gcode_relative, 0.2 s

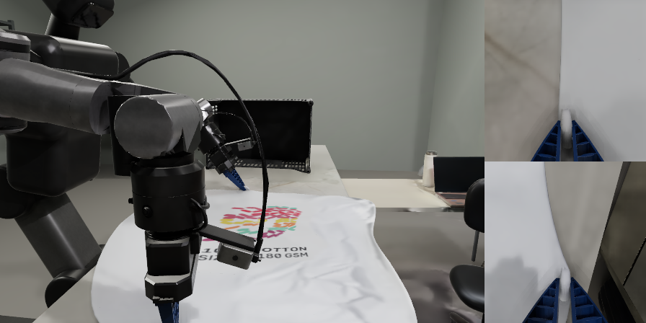R 436 -455 16, 1 0 -100, 18 -98 0, 10. L 431 228 16, 62 -3 -79, -4 -100 0, 9. Camera 590 -854 337, -14 97 -21, 99 15 0

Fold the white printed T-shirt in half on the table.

T1 G91 G1 X-0.1 Y-0.3 Z0.0 A0.0 B0.0 C0.0 S0.0
T2 G91 G1 X0.1 Y-0.1 Z0.0 A0.0 B0.0 C0.0 S0.0
